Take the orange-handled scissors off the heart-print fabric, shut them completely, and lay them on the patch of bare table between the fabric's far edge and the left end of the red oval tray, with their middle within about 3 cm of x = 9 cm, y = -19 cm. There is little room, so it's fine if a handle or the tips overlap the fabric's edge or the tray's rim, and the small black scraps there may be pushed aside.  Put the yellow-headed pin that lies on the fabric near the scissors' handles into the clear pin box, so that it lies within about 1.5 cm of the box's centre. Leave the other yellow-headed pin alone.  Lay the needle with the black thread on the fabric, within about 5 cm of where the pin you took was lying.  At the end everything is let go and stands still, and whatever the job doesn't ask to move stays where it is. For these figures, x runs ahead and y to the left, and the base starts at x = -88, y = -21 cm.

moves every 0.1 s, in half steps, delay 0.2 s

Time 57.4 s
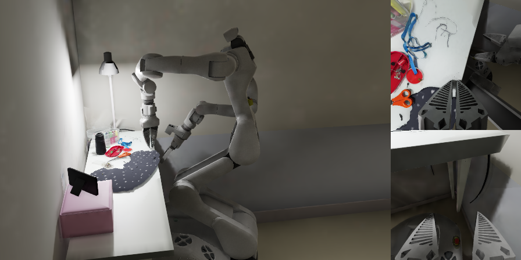C519 R452736794444582512513495599119e576648757 L439693737500600501592500539011e455563679 E500530

L502508498e506490513
L502508498e506486515
hold
hold
hold
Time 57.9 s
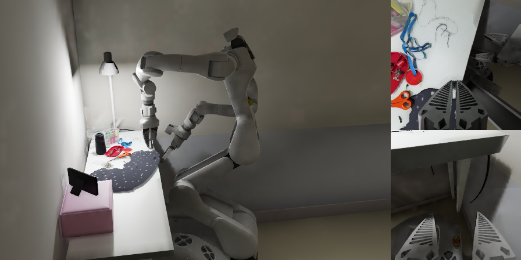C519 R452736794444582512513495599119e576648757 L439694737500600501592500539011e456562681 E500530

hold
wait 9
L500504500500500500495
L500504500500500500495
L502502500500500500495
L502502498
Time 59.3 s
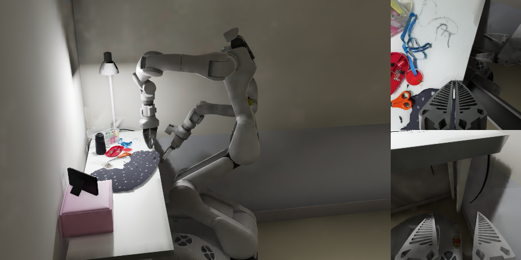C519 R452736794444582512513495599119e576648757 L439694737500600501592500539004e456562681 E500530

L502502498
L502502498
L502502498
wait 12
L502492498
L502482498
L503464490
L502450482
L501460474e501456480
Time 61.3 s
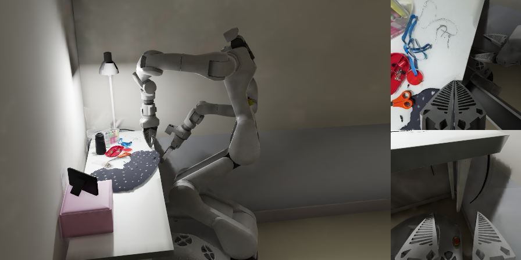C519 R452736794444582512513495599119e576648757 L439693737499600501592500539000e456560681 E500530

L500474468e501462478
L498484484
L499492496
hold
hold
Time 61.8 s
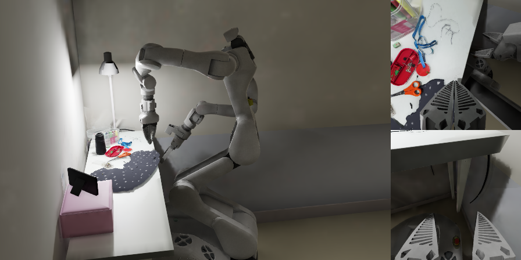C519 R452736794444582512513495599119e576648757 L439686732499600501592501538000e457553676 E500530

hold
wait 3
L502500486500506500500
L502500471500512500500
L503500441500524500500
L505502417500534500500
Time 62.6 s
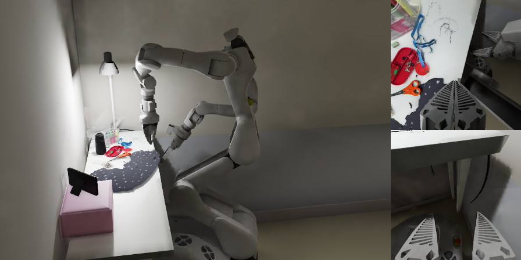C519 R452736794444582512513495599119e576648757 L440686730500600501593500536000e456553674 E500530

L509502396498538498500e497478414
L510500388498542498500e506470408
L506496390500544500500
L509496394502542500500
L509498410502538500500
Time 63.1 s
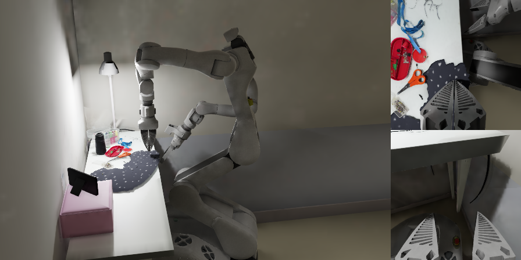C519 R452736795444582512513495599119e576648757 L441687707500600500600500503000e456549656 E500530

L505496427502534500500
L501508460502520502500
L498518482502506502500
L495522495
L496518499
